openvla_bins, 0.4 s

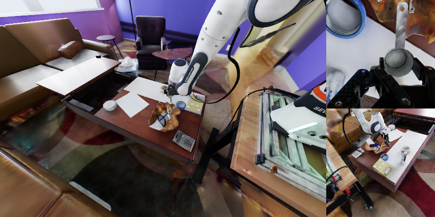R 62 -123 847, -11 42 90, -98 8 -16, 52. Camera 686, 4 -65 -76

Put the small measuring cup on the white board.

138 101 152 124 132 138 34
